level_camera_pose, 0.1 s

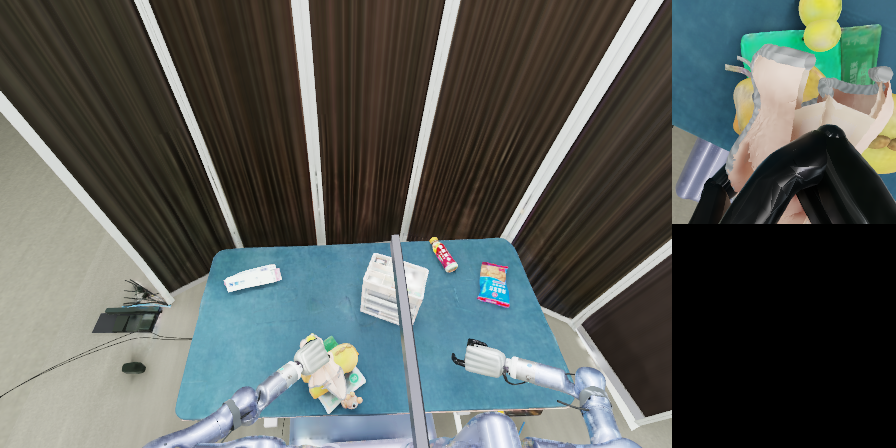R 399 1108 360, 2 94 34, -100 1 4, 90, tips -21 76 132, -28 150 138, -33 83 83, -47 78 71, -63 78 62. L -102 1155 355, 1 100 0, 84 -1 54, 23, tips 12 94 103, 32 121 137, 35 82 82, 45 77 65, 61 80 55. Camera 1289, -2 78 63, 100 3 0
R600777340502594534400501504090t500500500i500500500m500500500r500500500l500500500 L475789339501600500584499554023t500500500i500500500m500500500r500500500l500500500

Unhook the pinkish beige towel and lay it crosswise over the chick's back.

R600777340502594534400501504095t500501500i500499500 L473792339500600500583500555030t500500501
